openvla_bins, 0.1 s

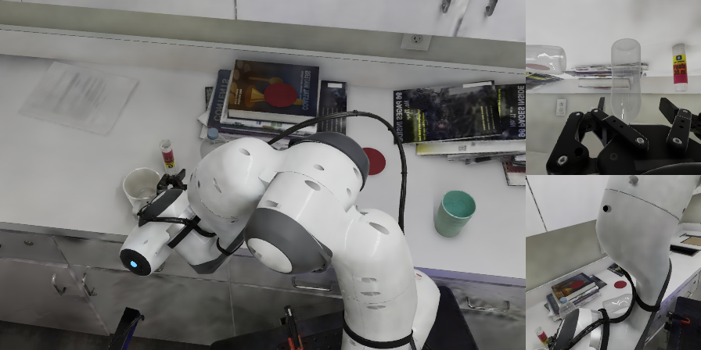R -142 6 1407, 29 -46 84, -95 -27 18, 88. Camera 1300, 0 -57 -82

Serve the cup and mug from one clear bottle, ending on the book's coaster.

132 122 138 128 128 128 255
